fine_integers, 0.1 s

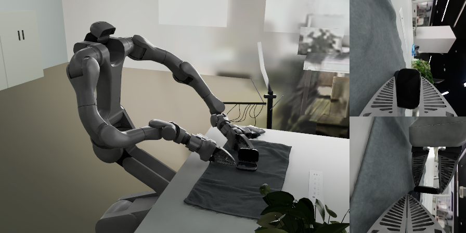R 349 56 22, 87 22 -44, 43 10 90, 0. L 414 98 60, 63 -77 -14, 10 -10 99, 61. Base. Camera 632 -1477 811, -33 88 -34, 94 35 0
34943,5602,2156,13714,17506,10954,0,41426,9768,5994,16351,5993,4943,6129,0,0,0

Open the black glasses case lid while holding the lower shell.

34943,5610,2167,13716,17505,10953,0,41331,9681,5825,16389,5958,4917,5167,-9,11,0
